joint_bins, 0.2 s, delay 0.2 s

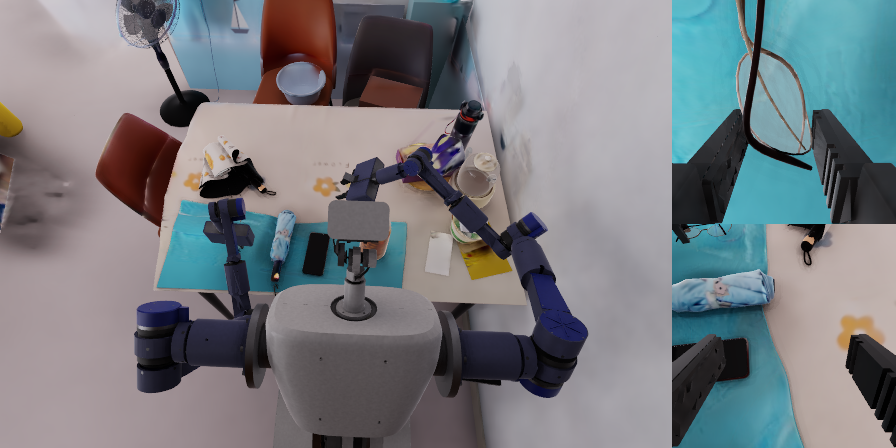R joints 9 80 37 -77 71 67 -28, 558 36 244, 17 70 -70, 97 -23 0, 55. L joints 17 111 -97 -97 26 122 15, 419 409 64, 7 -1 -100, -7 -100 0, 27. Camera -138 28 1286, 48 2 -88, 4 -100 0

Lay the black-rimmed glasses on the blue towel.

128 128 128 128 128 128 128 171 128 128 128 128 128 128 128 73
